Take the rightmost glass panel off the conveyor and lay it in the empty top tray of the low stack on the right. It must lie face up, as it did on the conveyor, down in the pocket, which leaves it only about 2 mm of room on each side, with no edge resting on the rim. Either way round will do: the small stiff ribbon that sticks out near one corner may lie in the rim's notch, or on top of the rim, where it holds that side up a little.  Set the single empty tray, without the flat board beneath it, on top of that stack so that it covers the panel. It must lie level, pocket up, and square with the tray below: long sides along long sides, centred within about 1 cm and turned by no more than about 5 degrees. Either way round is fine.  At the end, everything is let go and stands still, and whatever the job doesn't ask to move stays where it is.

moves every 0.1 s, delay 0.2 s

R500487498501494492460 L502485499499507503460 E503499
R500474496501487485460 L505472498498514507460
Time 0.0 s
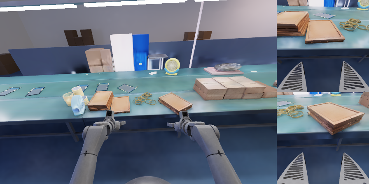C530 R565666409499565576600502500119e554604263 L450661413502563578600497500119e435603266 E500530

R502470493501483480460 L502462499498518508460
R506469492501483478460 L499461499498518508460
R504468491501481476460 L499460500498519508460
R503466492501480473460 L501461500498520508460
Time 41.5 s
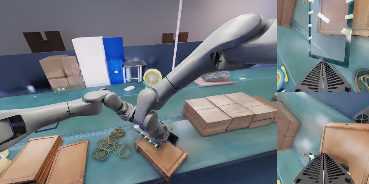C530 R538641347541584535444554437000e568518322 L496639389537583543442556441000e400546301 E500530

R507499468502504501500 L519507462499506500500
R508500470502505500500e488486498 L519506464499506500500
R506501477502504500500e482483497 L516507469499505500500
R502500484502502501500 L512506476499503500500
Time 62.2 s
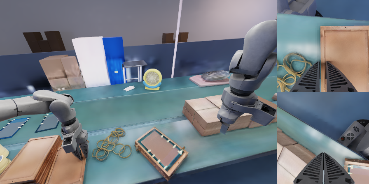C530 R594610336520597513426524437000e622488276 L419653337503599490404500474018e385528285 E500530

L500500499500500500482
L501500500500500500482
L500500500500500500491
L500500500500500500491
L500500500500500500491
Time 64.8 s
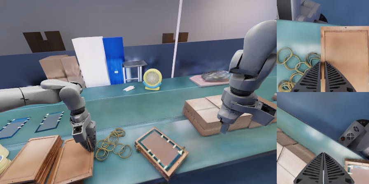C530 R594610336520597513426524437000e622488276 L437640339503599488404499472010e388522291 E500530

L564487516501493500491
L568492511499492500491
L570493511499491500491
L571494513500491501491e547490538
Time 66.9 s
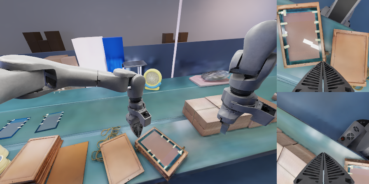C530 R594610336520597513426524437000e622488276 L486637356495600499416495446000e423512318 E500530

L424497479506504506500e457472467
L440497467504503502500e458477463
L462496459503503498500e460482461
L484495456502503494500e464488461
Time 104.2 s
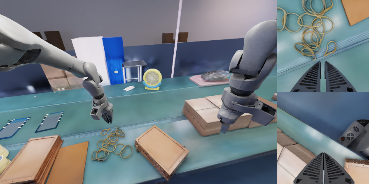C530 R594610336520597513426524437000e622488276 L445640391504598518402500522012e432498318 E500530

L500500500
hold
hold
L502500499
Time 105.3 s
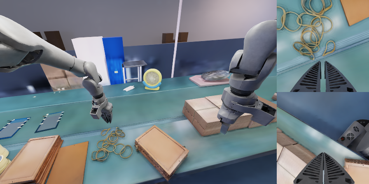C530 R594610336520597513426524437000e622488276 L444641390503599516402500520012e432499318 E500530

L486516486
L491512492499499501500
L495512495
L495514497499499501500
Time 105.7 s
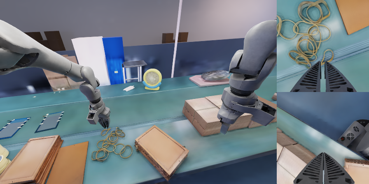C530 R594610336520597513426524437000e622488276 L440647384503599513402500519012e430501318 E500530

L495515497
L496512497
L498510499
L498508501
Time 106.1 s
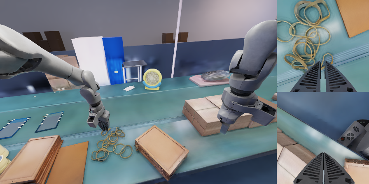C530 R594610336520597513426524437000e622488276 L439652382502599512402500517012e430504319 E500530

L498506502
L498505502
L498503502
L498503502
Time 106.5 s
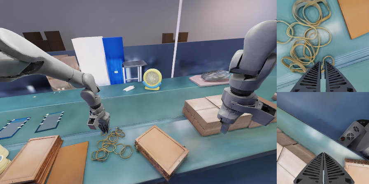C530 R594610336520597513426524437000e622488276 L439654382502599512401500517012e430506320 E500530

L498504502
L499504502
L499502503
L498502503
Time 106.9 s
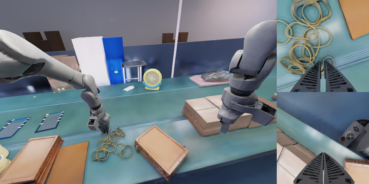C530 R594610336520597513426524437000e622488276 L439656382502599512401500517012e430507320 E500530

L499501502
L499500502
L499500502
L499500502
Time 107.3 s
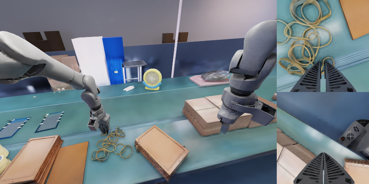C530 R594610336520597513426524437000e622488276 L439656382502599512401500517012e431507320 E500530

hold
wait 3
L500500500499500500496
hold
hold
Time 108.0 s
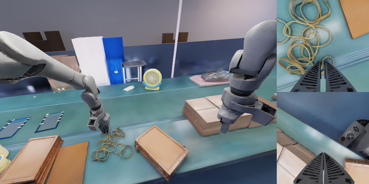C530 R594610336520597513426524437000e622488276 L438656383502599512402499518010e431507320 E500530

hold
hold
hold
L500500500500500500495
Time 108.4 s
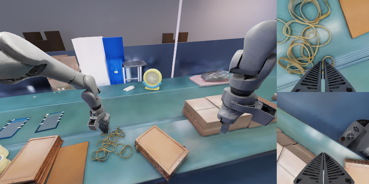C530 R594610336520597513426524437000e622488276 L438656383502599512402500518006e431508321 E500530

L500500500500500500495
hold
hold
hold
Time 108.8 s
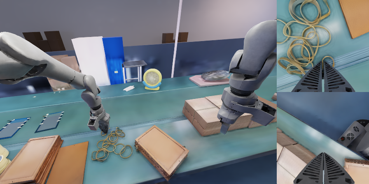C530 R594610336520597513426524437000e622488276 L438656383502599512402500518002e431507320 E500530

L500497500500500500506
L500495500
L500490500500498500500
L501486499
L503484500500493500500
L505484500501488500500
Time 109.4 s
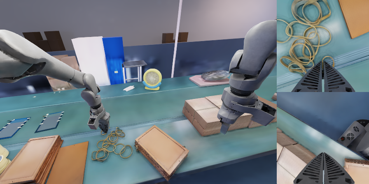C530 R594610336520597513426524437000e622488276 L439653382502599511401500516002e431505320 E500530

L506489500501483500500
L508494502501480500500
L509497502500477501500
L510498502500475501500
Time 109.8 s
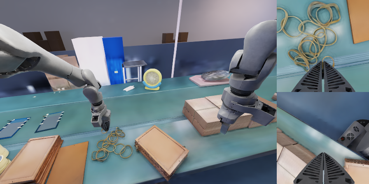C530 R594610336520597513426524437000e622488276 L442649382500599512400500493002e430502319 E500530

L510500501500474501500
L510501500500472501500
L510501500500470501500
L510501499500470501500
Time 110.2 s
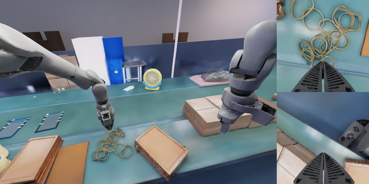C530 R594610336520597513426524437000e622488276 L447648383495599510410500456002e431502319 E500530

L509502499500469501500
L509502498500469501500
L508502498500469501500
L508502497499469501500
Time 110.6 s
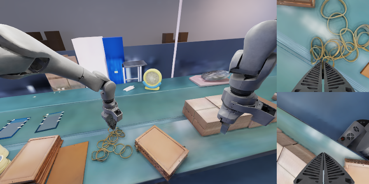C530 R594610336520597513426524437000e622488276 L453648383492599508438501421002e434504320 E500530

L506502498499470501500
L505502498499471502500
L505502497499472502500
L505502497499473501500
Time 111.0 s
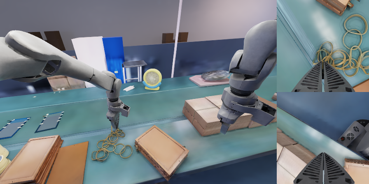C530 R594610336520597513426524437000e622488276 L457648383489599503477501403002e439507322 E500530

L504502497500475501500
L503502498500477501500
L503502497499481501500
L502501497499483501500
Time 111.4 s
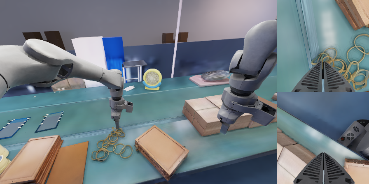C530 R594610336520597513426524437000e622488276 L460648383489599499513500401002e444511323 E500530

L501501497500490500500
L499501498500497500500
L499501497
L499501498
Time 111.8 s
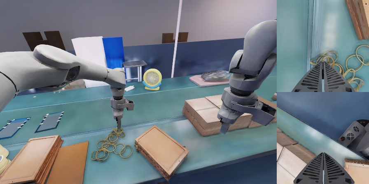C530 R594610336520597513426524437000e622488276 L461648383489599497527500404002e447513324 E500530

L499500498
L500500498
L500500498
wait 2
L499502497
L499505496
L500506498
L500505499
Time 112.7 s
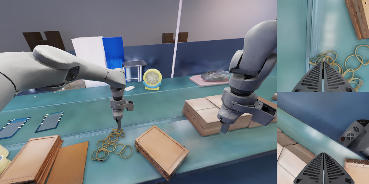C530 R594610336520597513426524437000e622488276 L461649381489599497527500404002e446513324 E500530

L500503500
L501502501
L501501501500500500514
L500500502501500500512
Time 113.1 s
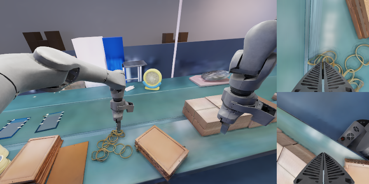C530 R594610336520597513426524437000e622488276 L461651381489599496527499404002e446514324 E500530

L500500501501500500507
hold
hold
hold
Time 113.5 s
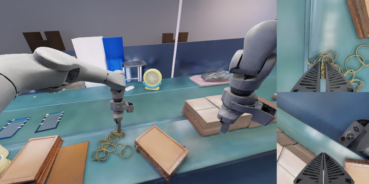C530 R594610336520597513426524437000e622488276 L461651381489599497527500404012e446514324 E500530

L500494501
L500488501
L496476500
L492467498
L478466499
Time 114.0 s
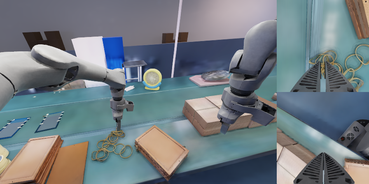C530 R594610336520597513426524437000e622488276 L460646381489599497527500404012e444511323 E500530

L466469499
L470480501
L482489501
L489495500
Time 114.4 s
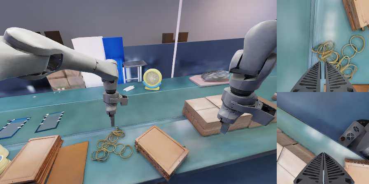C530 R594610336520597513426524437000e622488276 L450635380489599497528500404012e437503321 E500530

L490497500
L492498500
L493499499
L494499499
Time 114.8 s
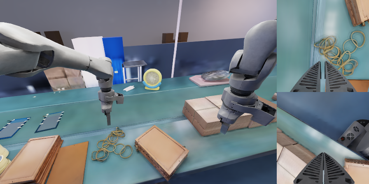C530 R594610336520597513426524437000e622488276 L446634381489599497528500404012e434501320 E500530

L494498499
L495498500
L495499500
L496500500
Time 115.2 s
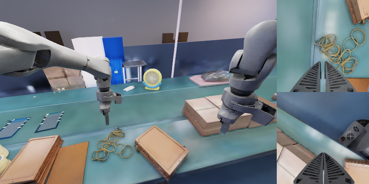C530 R594610336520597513426524437000e622488276 L444633380489599497528500404012e432500319 E500530

L498500500
hold
hold
hold
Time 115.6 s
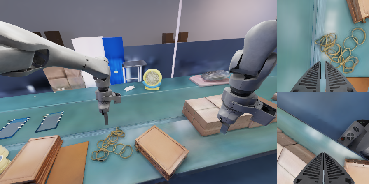C530 R594610336520597513426524437000e622488276 L444633380489599497528500404012e432500319 E500530

hold
hold
hold
hold
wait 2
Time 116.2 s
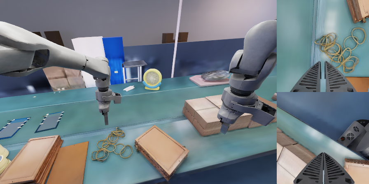C530 R594610336520597513426524437000e622488276 L444633380489599497528500404012e432500319 E500530

hold
hold
hold
hold
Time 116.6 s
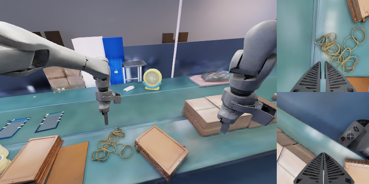C530 R594610336520597513426524437000e622488276 L444633380489599497527500404012e432500319 E500530

done
